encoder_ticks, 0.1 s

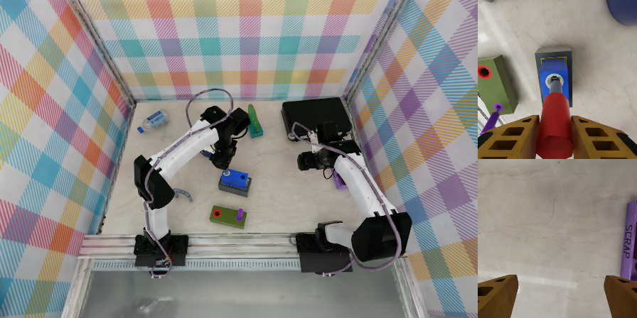R joints 8 70 60 -58 0 0, 268 -271 169, 37 4 -93, 13 -99 1, 69. L joints -46 109 111 -91 -2 -114, 255 58 207, 3 1 -100, 93 -36 3, 25. Camera -172 1 967, 50 1 -87, -1 -100 -1
2135,2840,2726,1387,2051,2048,69,1529,3288,3316,1011,2020,747,25

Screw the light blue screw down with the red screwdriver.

2135,2840,2726,1387,2051,2048,70,1529,3289,3311,1010,2020,748,0
